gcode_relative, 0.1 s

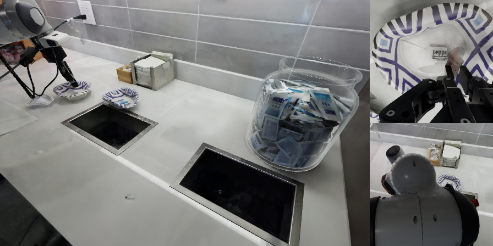R 565 246 42, 20 -9 -98, 41 91 0, 16. Camera 233 -568 395, 66 45 -60, 57 -82 2

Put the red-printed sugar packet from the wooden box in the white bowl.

G91 G1 X-0.2 Y0.2 Z-3.0 A0.0 B0.0 C0.0 S0.0
